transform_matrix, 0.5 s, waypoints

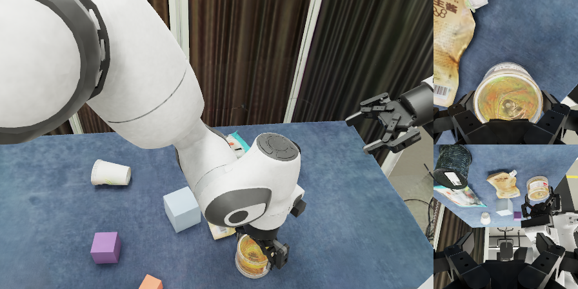R 459 -340 262, -6 83 -55, -100 -6 1, 85. L 310 -122 45, 0 0 -100, -76 -65 0, 85. Camera -57 -3 722, 73 -5 -68, -4 -100 3
right matrix: 0.024 -0.998 -0.061 0.459 -0.553 -0.065 0.830 -0.340 -0.833 0.014 -0.554 0.262; gripper: 0.085
left matrix: 0.645 -0.764 -0.003 0.310 -0.764 -0.645 0.000 -0.122 -0.002 0.002 -1.000 0.045; gripper: 0.085

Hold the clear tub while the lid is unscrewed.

right matrix: 0.024 -0.998 -0.062 0.459 -0.553 -0.065 0.831 -0.340 -0.833 0.014 -0.554 0.262
left matrix: 0.646 -0.764 0.003 0.310 -0.764 -0.646 0.001 -0.122 0.001 -0.002 -1.000 0.046; gripper: 0.045
